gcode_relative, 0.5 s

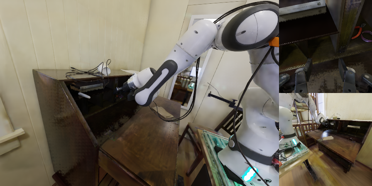R 763 -50 139, 77 -17 -61, -28 -96 -8, 55. Camera 391 488 385, 32 -89 -32, -91 -38 17

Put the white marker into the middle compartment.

G91 G1 X6.2 Y65.0 Z12.0 A-1.1 B0.8 C5.8 S54.1
